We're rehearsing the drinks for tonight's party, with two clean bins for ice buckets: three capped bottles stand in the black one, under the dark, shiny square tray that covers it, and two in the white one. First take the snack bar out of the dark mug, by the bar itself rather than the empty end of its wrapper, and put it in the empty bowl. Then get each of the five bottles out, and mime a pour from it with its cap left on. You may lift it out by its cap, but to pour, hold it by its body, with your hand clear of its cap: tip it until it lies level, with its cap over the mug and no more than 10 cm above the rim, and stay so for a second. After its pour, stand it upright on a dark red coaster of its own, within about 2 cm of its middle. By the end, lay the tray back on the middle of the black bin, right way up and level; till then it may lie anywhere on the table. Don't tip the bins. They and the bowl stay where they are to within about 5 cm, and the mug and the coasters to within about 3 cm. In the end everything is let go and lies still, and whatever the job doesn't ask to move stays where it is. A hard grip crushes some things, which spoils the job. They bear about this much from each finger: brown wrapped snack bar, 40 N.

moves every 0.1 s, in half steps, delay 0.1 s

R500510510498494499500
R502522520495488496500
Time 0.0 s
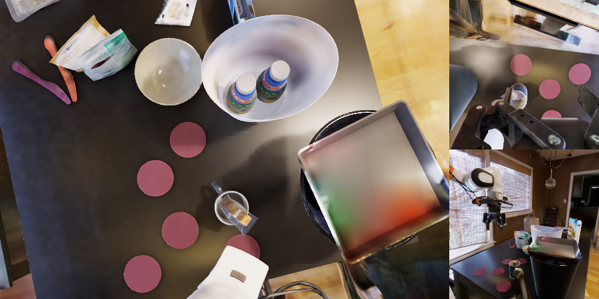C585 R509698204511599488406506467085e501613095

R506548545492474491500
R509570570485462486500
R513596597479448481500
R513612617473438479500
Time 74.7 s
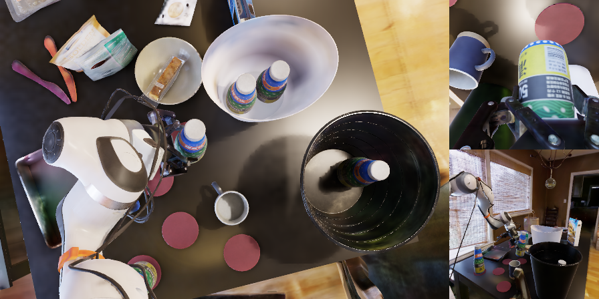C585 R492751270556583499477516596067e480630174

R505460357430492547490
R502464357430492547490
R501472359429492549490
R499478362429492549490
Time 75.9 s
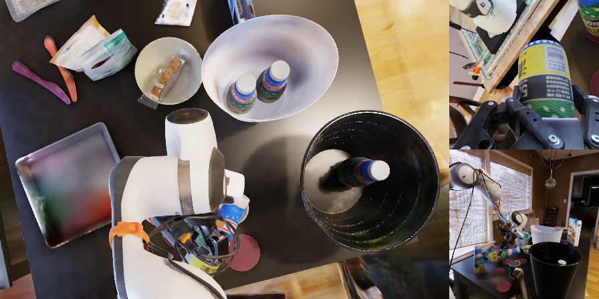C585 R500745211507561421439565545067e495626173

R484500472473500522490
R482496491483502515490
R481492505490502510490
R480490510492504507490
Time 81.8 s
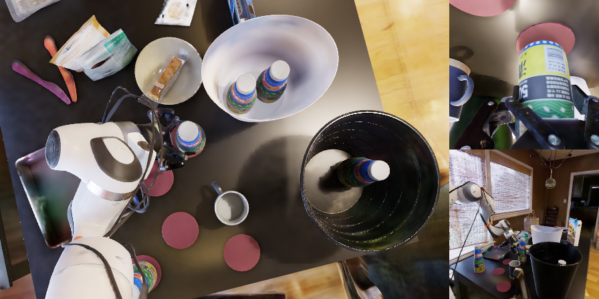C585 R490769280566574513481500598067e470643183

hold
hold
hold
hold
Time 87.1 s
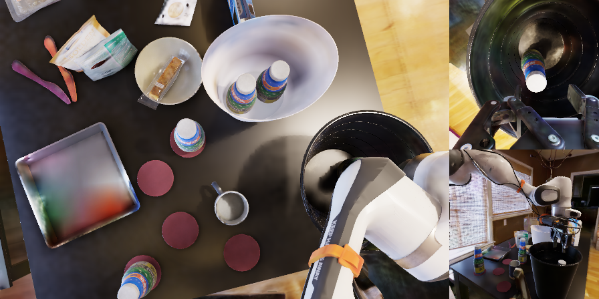C585 R588718255503600500407502537063e514621162

R510522539498488509500
R504504534501492506500
R503496528501494506500
R503494525502494504500
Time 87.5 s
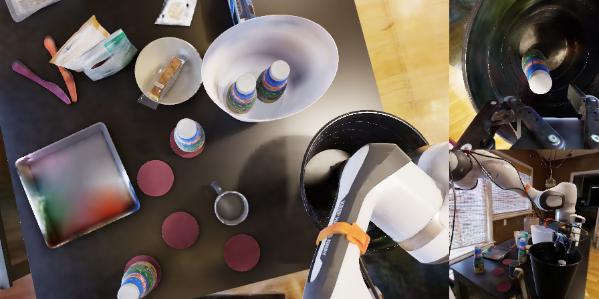C585 R589721257502600499406502534063e516624167

R504498524501496506500
R507500521
R508500519
R506500512
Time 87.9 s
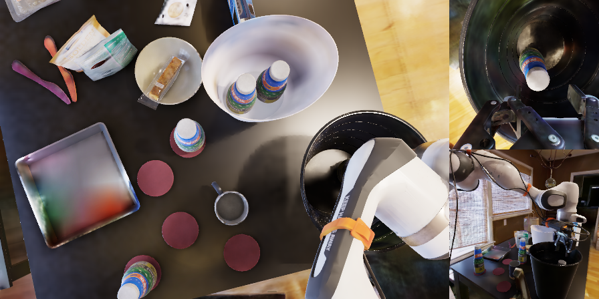C585 R589721259499600499405499532063e517625168

R502498507
R499496502
R498496499
R498496496
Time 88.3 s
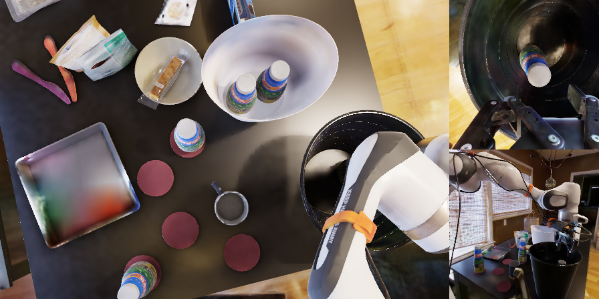C585 R589721261499600499405500532063e517627170

R498498496
R498498496
R498498496
R498498496
R498498496
R497498498
R497498498
R498514496
R498528496
R498558496
R500584497
R505590504
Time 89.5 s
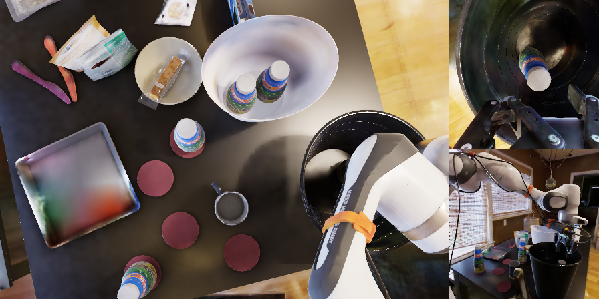C585 R588725259498600498406499533063e517627170

R508588506505498496500
R508566509505498496500
R508546509505498496500
R508526509505498496500
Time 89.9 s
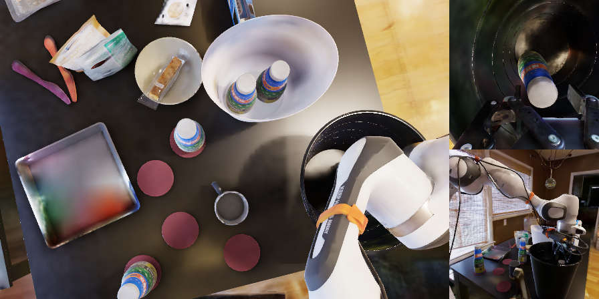C585 R588735259497600498406498533063e518629172

R510516510505498496500
R510512510504498495500
R508512509504498495500
R508512509504498495500
R508512509504498495500
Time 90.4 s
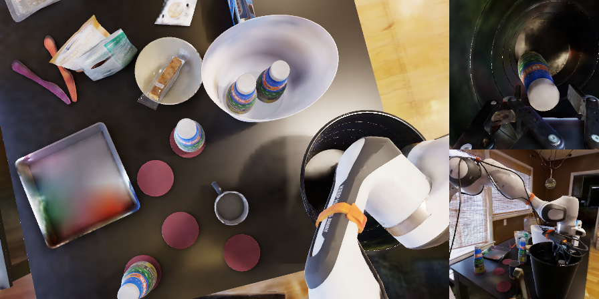C585 R588736259498600498405499533063e518629173

R507512508504498495460
R505510504502500497460
R503506502501500498460
R501502498500500500460
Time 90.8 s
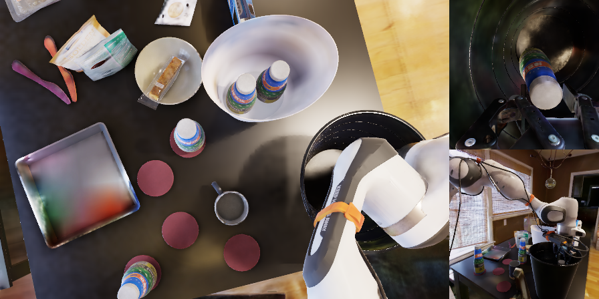C585 R589737260500600500405500532042e518629173

R500498500500500500460
R500498500500500500460
R500498500500500500460
hold
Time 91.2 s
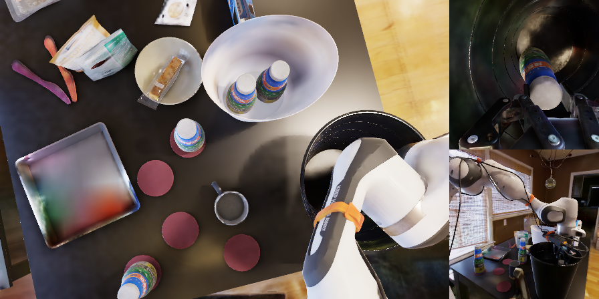C585 R589737260500600500405500532042e518629173

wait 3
R500490500
R500482500
R500452500
R500422500
R498374496
R497340490
R498312483496500499490
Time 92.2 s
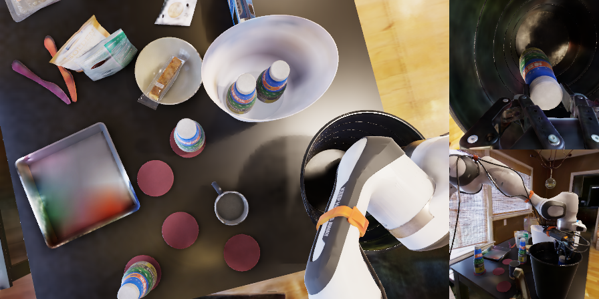C585 R589726262499600503405498531042e517627169

R499300479497502498490
R498298476495504496490
R498300476495506496490
R499306479494506495490
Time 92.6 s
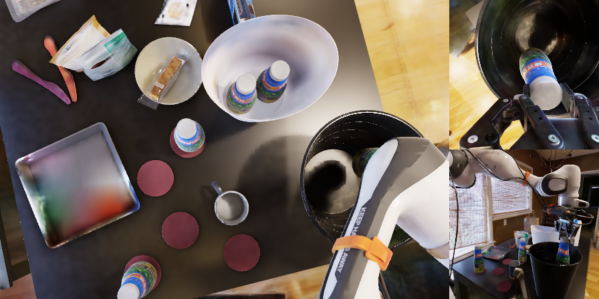C585 R588696261499600505404498529042e516622163

R500310480494506495490
R485334468491502495490
R469358458491496495490
R435400434489486494490
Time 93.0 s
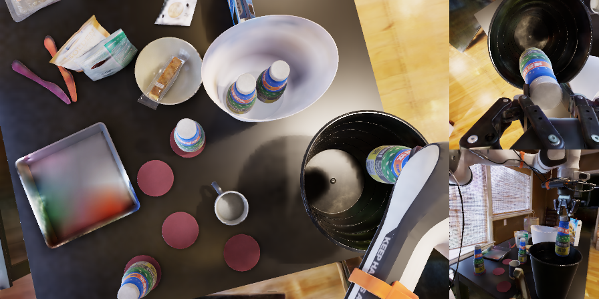C585 R586670259499600506404497527042e515619158

R404430415489478494490
R370460394491468495490
R346480375491462498490
R336494359493460499490
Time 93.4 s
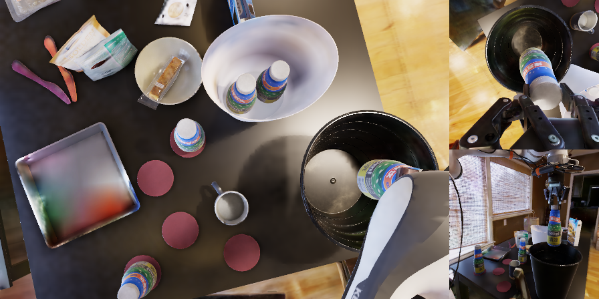C585 R571661250501600504401501514042e511614146

R335500354496458499490
R336506352497458498490
R341508353497456498490
R349514359498456496490
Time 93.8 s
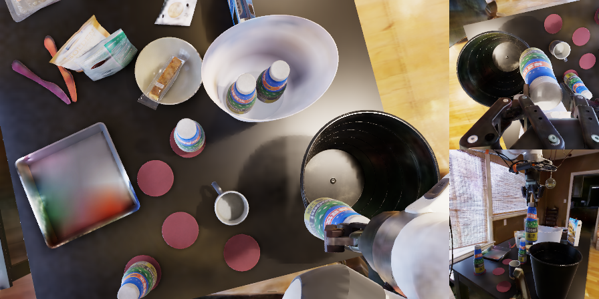C585 R546659233499600502400499492042e505609122

R356520362498456496490
R382546378498458496490
R407572392498458496490
R445614421496458495490
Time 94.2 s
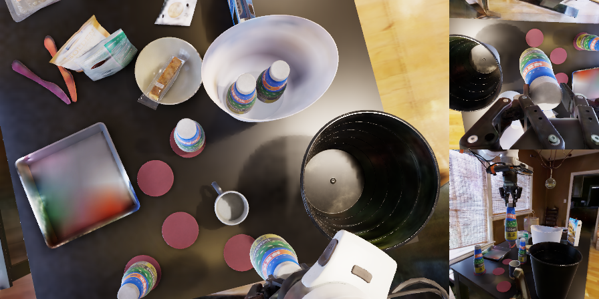C585 R524663217498600501405499470042e502611102

R474648449498458496490
R494676472501458496490e530518455
R504690482500458497490e536512477
R505692487500456497490
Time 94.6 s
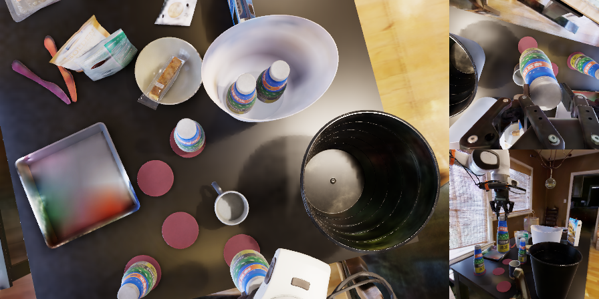C585 R521686212499600500413499450042e503614094

R504690488501456498490
R505684491501456498490
R504680495500458500490
R504660498498464499490
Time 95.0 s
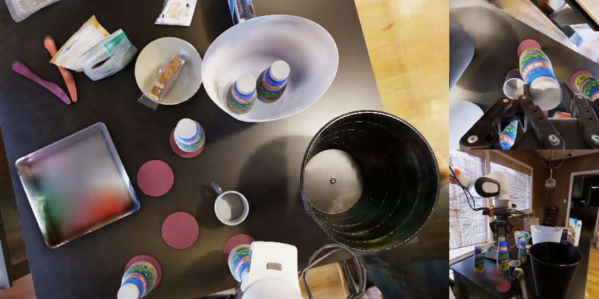C585 R521714210499600500426500433042e506613097

R506642499498468499490
R506604502498478499490
R508576503500484497490
R508546503500490497490
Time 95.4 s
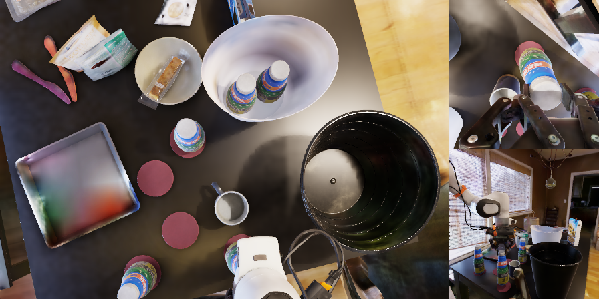C585 R520733210499600500435499424042e508611105

R506526505500494497490
R506512505
R506506505
R508502503
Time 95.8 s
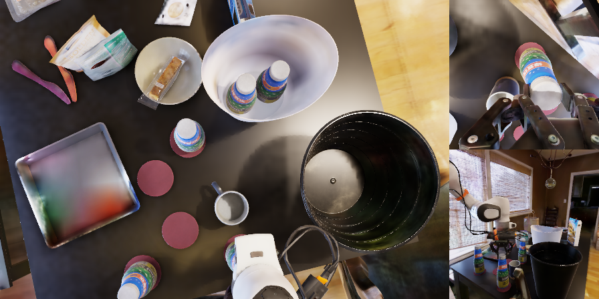C585 R520736210499600499437499423042e508610109

R508502503
R508502503
R508502503
R506502502
R503500502
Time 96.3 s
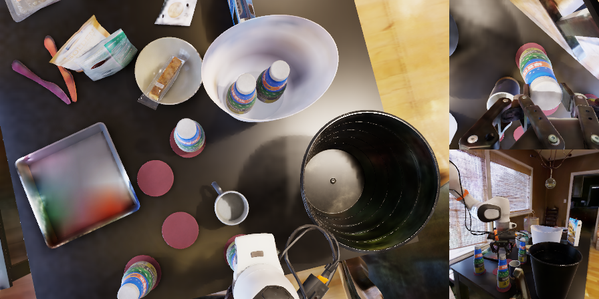C585 R521737210500600500437499422042e509610109

hold
hold
hold
hold
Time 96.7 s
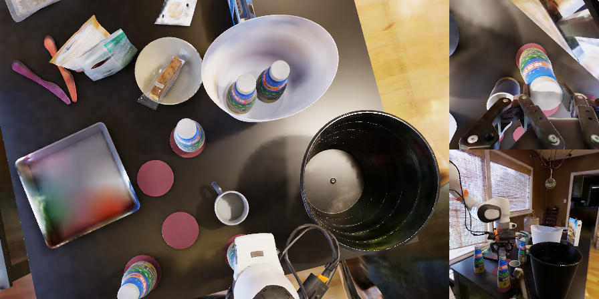C585 R521737210500600500438499422042e509610109

R502498501500502500540
R502498501500502500540
R502498501500502500540
R502500501500502500535
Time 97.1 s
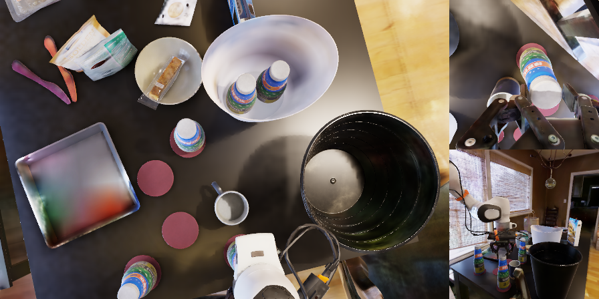C585 R521736210500600500437500422059e509610109

R500500500500502500526
R498502499500500500517
R498502499498500499507
hold
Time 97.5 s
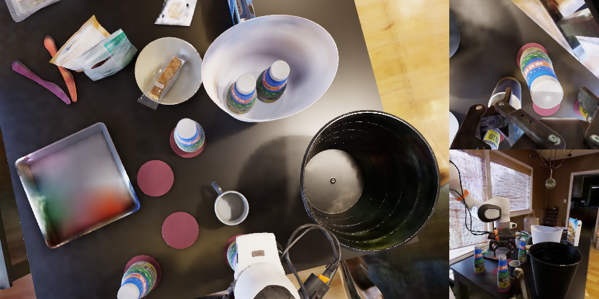C585 R521736210500600500437500422085e509610109

hold
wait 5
R501502498504500505500
R501504498507500511500
R502512497518500522500
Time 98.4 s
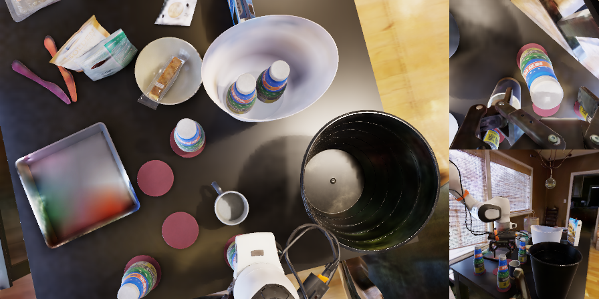C585 R521737210500600500437500422085e509610109

R499518494529500535500
R494528488537498550500
R488528483546498558500
R482534484549498561500
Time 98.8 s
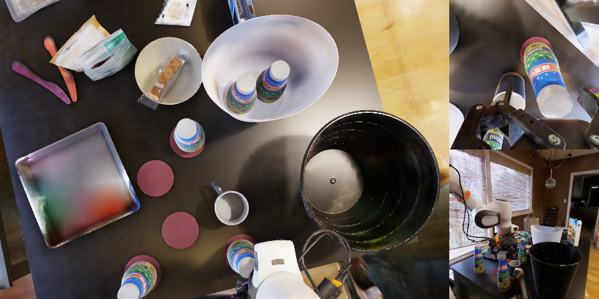C585 R525741211483598513436499423085e515612107

R476538489550498559500
R468554495545496550500
R463566502538496542500
R461584508529498531500
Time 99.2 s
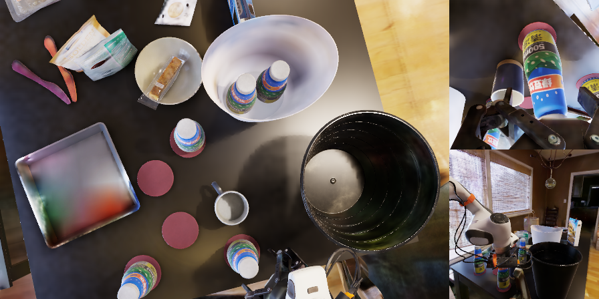C585 R525749209460586531436498423085e529617104

R460596512523498523500
R463590512516498518500
R465580513513498515500
R473552515511500511500
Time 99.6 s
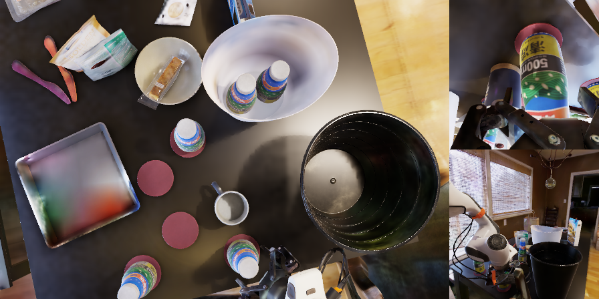C585 R521763209453581536437499422085e544624110

R481532515511500511500
R485516513511502509500
R490508510509502507500
R489504507508502506500
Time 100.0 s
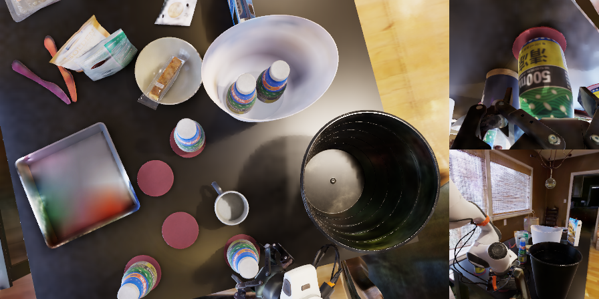C585 R520767211452579538437499422085e551628114

R491502505506500505500
R491502505506500505500
R489502504506500505500
R492502504506500505500
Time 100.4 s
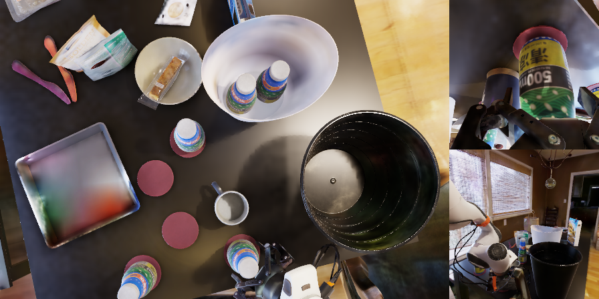C585 R520767211451578538437499422085e552629113

R493502502
R496500502
hold
hold
